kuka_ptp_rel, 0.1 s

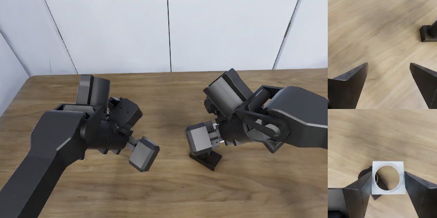R joints 47 80 68 -47 15 24, 265 -26 102, 53 19 -83, 34 -94 0, 41. L joints -5 59 52 -52 17 26, 248 175 90, 46 -34 -82, -60 -80 0, 65. Camera -62 65 551, 67 8 -74, 4 -100 -6

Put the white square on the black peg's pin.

R: PTP_REL {A1 0.68, A2 0.34, A3 0.24, A4 0.19, A5 -0.09, A6 -0.20}
R: GRIP(0.0)
L: GRIP(64.8)
